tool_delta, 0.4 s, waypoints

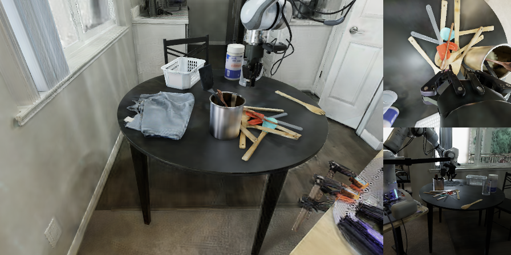R 262 381 910, -1 99 -16, -68 -13 -72, 31. Camera 551, 1 56 83, 100 -1 0

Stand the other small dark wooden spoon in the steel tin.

R498476556509523522499
